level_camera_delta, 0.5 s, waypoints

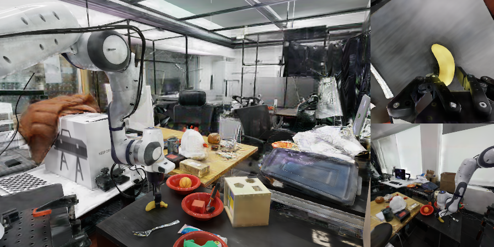R -131 540 843, 0 100 0, -26 0 96, 41. Camera 557, 0 21 98, 100 1 0

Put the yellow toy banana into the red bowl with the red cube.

R500498498500499501459
